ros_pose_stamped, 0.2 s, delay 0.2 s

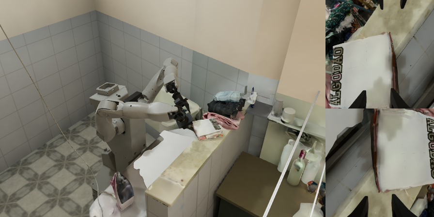R 617 -62 443, 11 61 -78, 62 57 54, 25. L 543 43 447, 79 -26 -55, -59 -56 -58, 25. Base. Camera 1290 -1366 1572, -46 68 -56, 83 56 0
right_pose: {position: {x: 0.6172, y: -0.0617, z: 0.4435}, orientation: {x: -0.332, y: -0.884, z: -0.324, w: 0.058}}
right_gripper: {position: 0.0245}
left_pose: {position: {x: 0.5434, y: 0.0433, z: 0.4474}, orientation: {x: -0.754, y: 0.456, z: -0.461, w: 0.106}}
left_gripper: {position: 0.0252}
base: {forward: 0.0000, left: 0.0000, turn_left: 0.000}

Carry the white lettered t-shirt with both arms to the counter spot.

right_pose: {position: {x: 0.6216, y: -0.0586, z: 0.4406}, orientation: {x: -0.322, y: -0.888, z: -0.321, w: 0.064}}
right_gripper: {position: 0.0260}
left_pose: {position: {x: 0.5454, y: 0.0259, z: 0.4429}, orientation: {x: -0.770, y: 0.444, z: -0.448, w: 0.098}}
left_gripper: {position: 0.0264}
